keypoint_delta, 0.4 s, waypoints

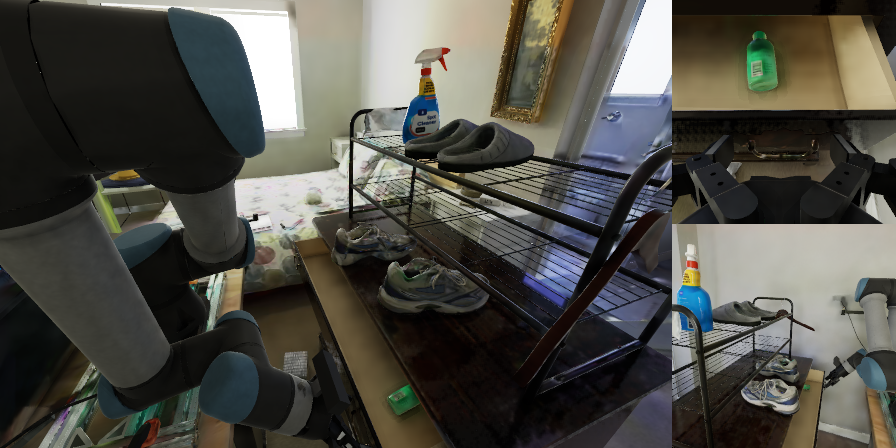R 20 556 288, 62 76 21, 32 0 -95, 85. Camera 474, -1 44 90, 100 3 0

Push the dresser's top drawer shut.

R532500510500499505503499497
